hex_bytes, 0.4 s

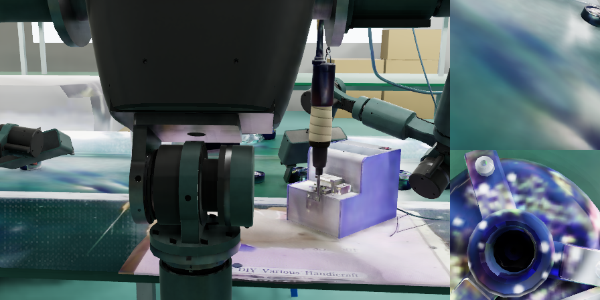R 192 344 1289, -17 84 51, 94 -1 33, 65. L -416 277 1219, 7 35 93, 96 -27 3, 86. Camera 366, 0 21 98, 100 0 0

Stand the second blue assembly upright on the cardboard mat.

9027C369C8338948A1973800800800800800800002
